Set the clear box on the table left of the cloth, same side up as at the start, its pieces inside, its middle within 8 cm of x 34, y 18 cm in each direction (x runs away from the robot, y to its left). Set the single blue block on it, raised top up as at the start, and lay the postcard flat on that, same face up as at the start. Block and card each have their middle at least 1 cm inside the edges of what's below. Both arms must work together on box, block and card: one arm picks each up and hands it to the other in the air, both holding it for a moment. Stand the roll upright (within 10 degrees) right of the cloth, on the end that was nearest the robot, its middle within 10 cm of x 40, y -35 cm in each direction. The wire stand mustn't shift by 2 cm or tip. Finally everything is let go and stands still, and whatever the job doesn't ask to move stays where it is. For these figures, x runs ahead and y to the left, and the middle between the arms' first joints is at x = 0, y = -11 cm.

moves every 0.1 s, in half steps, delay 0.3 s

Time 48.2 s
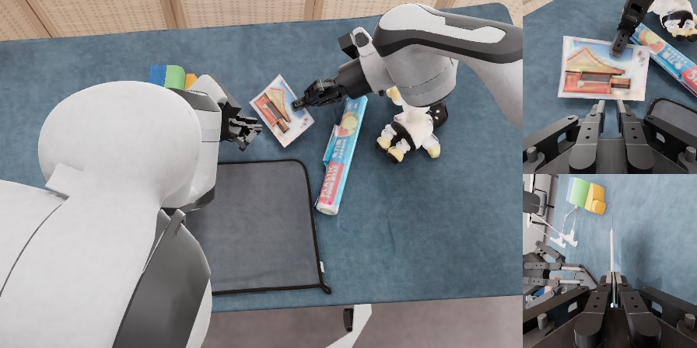C567 R518694372415551489546583531002e604597282 L495693358563571532558483420027e463567258

R446420325477512538497 L410342404423464458500
R444424327475514538497 L413348407423466460500
R449434341477516534497 L421360413427468462500
R452442354479516530497 L426370418433470466500
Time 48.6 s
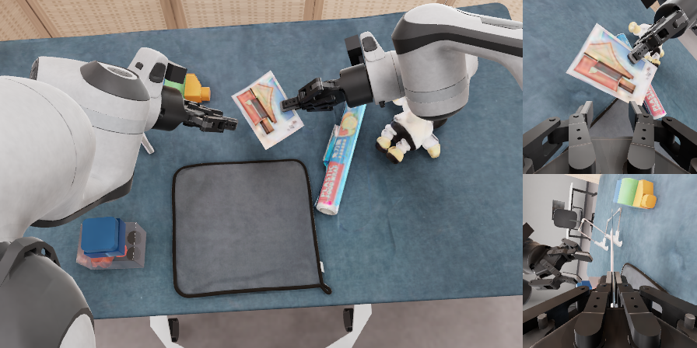C567 R509675355404527490525595518002e612591273 L481671349573566517562445445042e449557246

R460456376482514523497 L438390427440474471500
R466466397484512519497 L445404433448478476500
R478482426489510513497 L459424442457484480500
R484492447493508509497 L466438449465488485500
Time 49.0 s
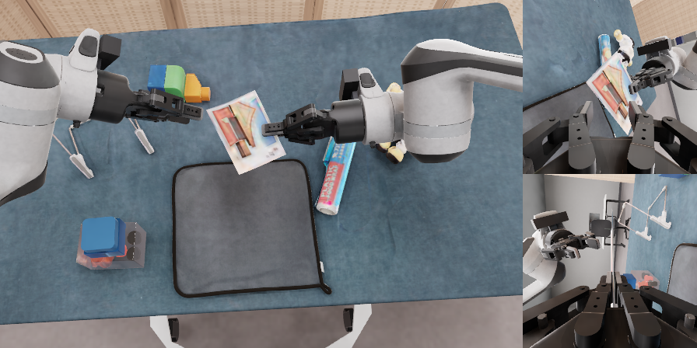C567 R501663335400506494506600506002e620588263 L470652340583555508555420478042e439552236

R493500467496506506497 L475456460475492492500
R495504482498506502497 L481468466482494495500
R497508488 L488476473488498499500
R499508490 L490482475492498499500
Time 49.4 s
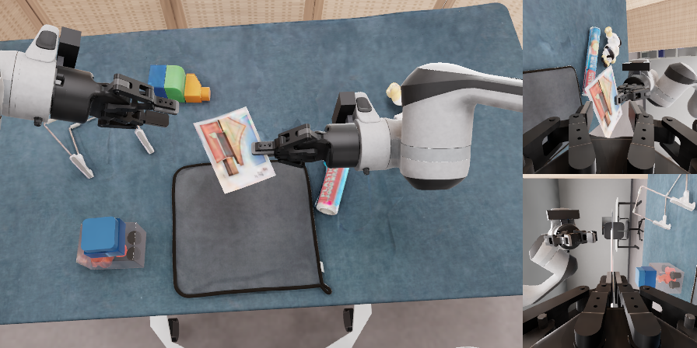C567 R498659326400500496499600501002e623587258 L465643335588548506548412497042e436551232

R499510488 L492484477
R499510488 L492484477
R499508488 L492484477
R501506490 L492484477
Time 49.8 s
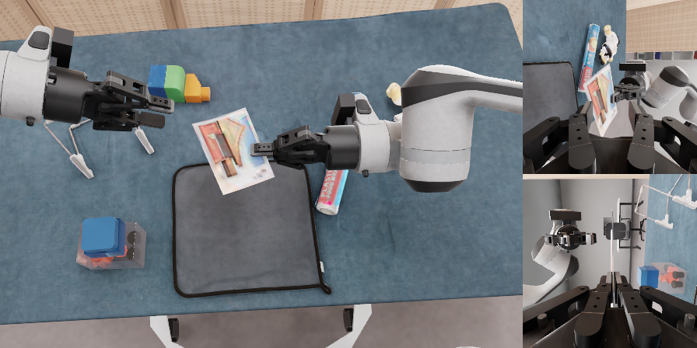C567 R498659327400499496499600501002e623587258 L464642334588547505547412501042e435551231

R500502496 L492484479
L493488483
L497494488
L501500492
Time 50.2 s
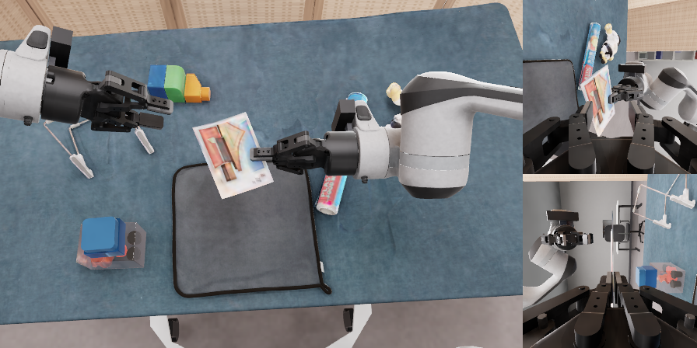C567 R498660325400499498499600501002e624588257 L464641333588548504548412502042e434551229

L502504498
L502506502
L500506506
L500504506
